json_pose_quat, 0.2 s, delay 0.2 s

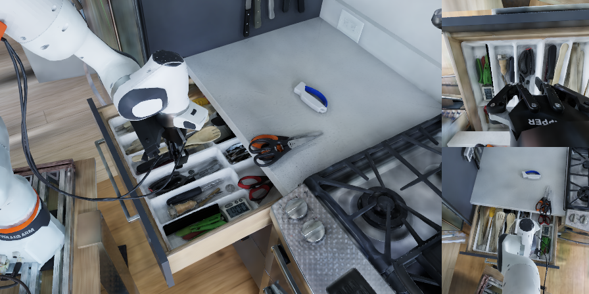R 390 118 -21, -5 -3 -100, -26 97 -1, 40. Camera 376 -559 798, 14 64 -75, 98 -21 0
{"arm": {"position": [0.390, 0.118, -0.021], "rotation": [0.025, 0.130, -0.991, 0.010], "gripper": 0.040}}

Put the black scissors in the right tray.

{"arm": {"position": [0.457, 0.094, 0.018], "rotation": [0.027, 0.120, -0.992, -0.009]}}
